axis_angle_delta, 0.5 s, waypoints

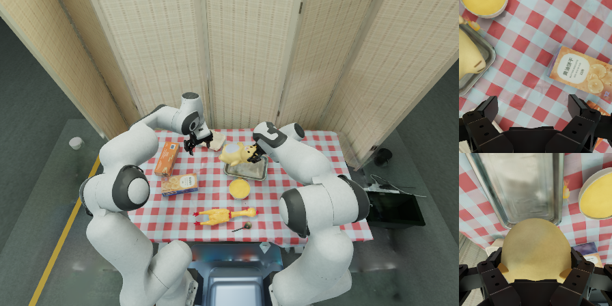R 592 -74 192, 18 54 -82, -96 29 -2, 74. L 583 188 221, -14 -2 -99, -55 83 6, 85. Camera -83 10 1198, 56 2 -83, 4 -100 0

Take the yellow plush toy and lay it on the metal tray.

right position: 3.2 -4.9 -5.0; rotation: -0.40 0.21 0.89 9.1; gripper: 3.4
left position: 0.7 8.0 -5.0; rotation: 0.29 -0.16 -0.94 16.5; gripper: 8.5
